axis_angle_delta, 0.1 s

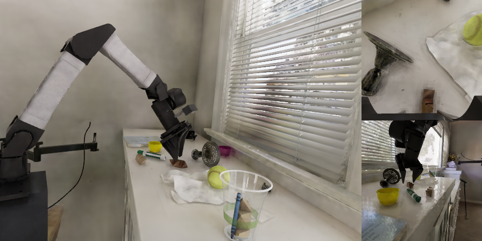R 460 -25 35, 40 -48 -78, -76 -65 0, 50. Camera 47 -644 261, 55 82 -14, 83 -55 8

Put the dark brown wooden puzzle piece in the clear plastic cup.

position: -0.3 -0.7 -1.5; rotation: 0.44 0.84 0.31 1.7; gripper: 5.0
